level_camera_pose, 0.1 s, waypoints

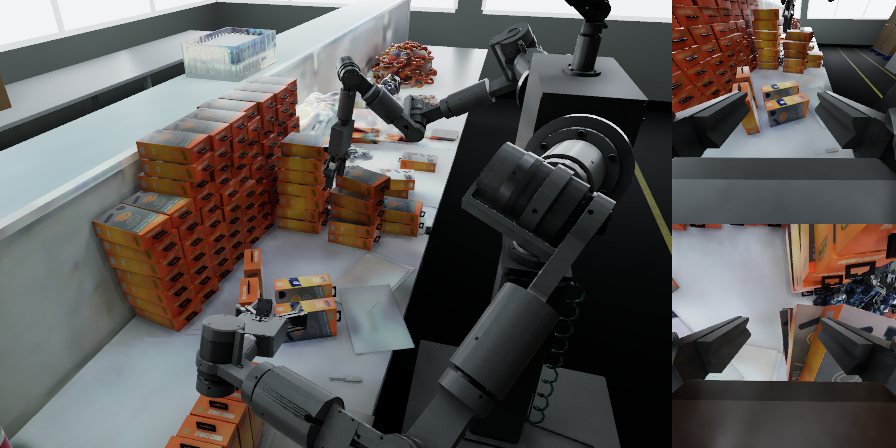R -4 696 1432, -13 99 11, 40 -4 92, 74. L -121 693 809, 15 37 92, 99 0 -16, 72. Camera 942, 0 51 86, 100 0 0
R499674608487599511540496592074 L470673452515537592599500484072

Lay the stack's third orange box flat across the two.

R508667613481598488538518591074 L470673452515538591599501483074
